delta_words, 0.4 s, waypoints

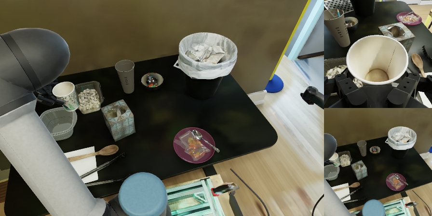R -420 665 657, 77 61 16, 20 0 -98, 80. Camera 866, 0 75 66, 100 0 0

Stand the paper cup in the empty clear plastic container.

R left 62 down 28 near 47 ccw 2 open 1
